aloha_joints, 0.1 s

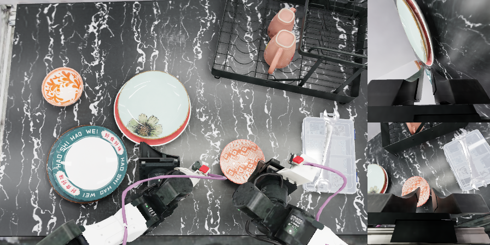R joints 53 67 36 -29 53 71, 244 -171 112, 82 -25 -52, -42 -88 -24, 35. L joints -53 96 34 16 -46 59, 302 137 54, 85 6 -52, -52 5 -85, 19. Camera 123 39 1025, 25 0 -97, -1 -100 0
[-0.926, 1.675, 0.586, 0.273, -0.806, 1.022, 0.22, 0.923, 1.171, 0.636, -0.514, 0.927, 1.233, 0.39]

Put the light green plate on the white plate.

[-0.886, 1.698, 0.609, 0.357, -0.678, 1.073, 0.22, 0.923, 1.171, 0.636, -0.514, 0.927, 1.233, 0.38]
